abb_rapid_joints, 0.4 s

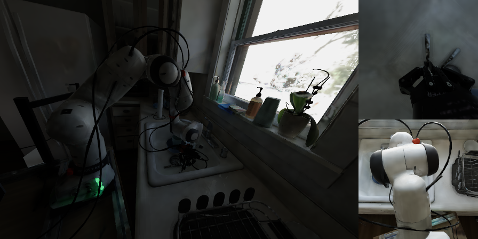R joints -8 44 2 -118 -17 146 -13, 486 -65 -145, -26 -11 -96, -40 92 1, 14. Camera 61 -490 498, 56 72 -42, 82 -57 11
MoveAbsJ [-8.2,44.2,2.2,-117.8,-17.4,146.3,-13.2], vmax, fine, tool0;
g_MoveTo 13.6;

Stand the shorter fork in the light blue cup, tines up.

MoveAbsJ [-8.7,42.1,2.8,-119.6,-17.0,146.0,-14.4], vmax, fine, tool0;
g_MoveTo 0.4;
